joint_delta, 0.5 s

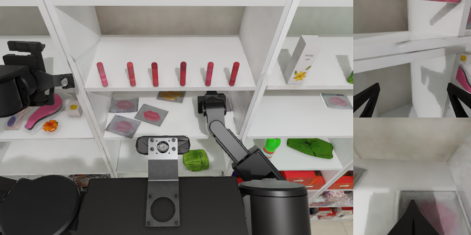R joints -32 20 37 -104 -9 -38 70, 535 -167 24, 84 -6 -54, -1 -100 8, 0. L joints 87 -76 -38 132 61 -42 -81, 338 294 338, 93 -3 -36, -36 3 -93, 100. Camera -144 -15 715, 65 -2 -76, -2 -100 1

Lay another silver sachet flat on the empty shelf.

R497496495504500501500500 L500500500500500500500499
